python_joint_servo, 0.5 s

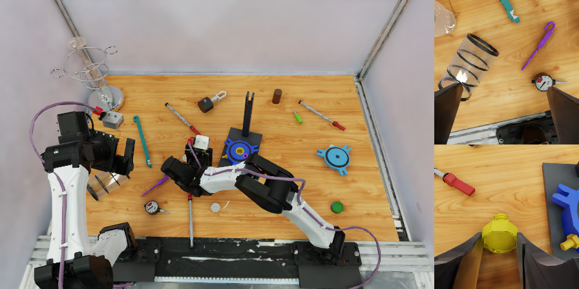R joints 65 136 86 2 72 45, 347 81 30, 94 -22 -25, -22 -97 2, 38. L joints 14 57 62 -63 16 25, 218 325 205, 55 -15 -82, -26 -97 1, 93. Camera -163 7 962, 50 3 -86, 2 -100 -2
right.servo_j([1.137, 2.370, 1.506, 0.040, 1.256, 0.786])
right.gripper.move(0.038)
left.servo_j([0.251, 0.996, 1.082, -1.105, 0.283, 0.440])
left.gripper.move(0.093)

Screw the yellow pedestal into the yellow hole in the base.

right.servo_j([1.097, 2.214, 1.604, -0.450, 1.009, 0.624])
right.gripper.move(0.000)
